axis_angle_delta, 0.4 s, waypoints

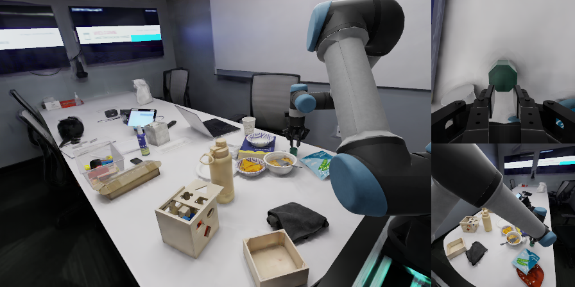R 566 -416 77, 0 0 -100, -69 -73 0, 23. Camera 28 535 589, 71 -56 -42, -65 -76 -9

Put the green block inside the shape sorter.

position: 1.0 -0.7 -2.5; rotation: -0.18 -0.16 -0.97 0.5; gripper: 5.0
